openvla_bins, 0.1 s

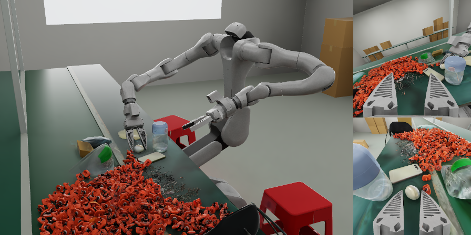R -192 156 1918, 22 92 -33, -95 12 -30, 58. L 53 48 1716, -87 46 -20, -24 -3 97, 119. Camera 825, 0 -94 -34

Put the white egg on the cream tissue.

128 128 128 128 128 128 107 128 128 128 128 128 128 252
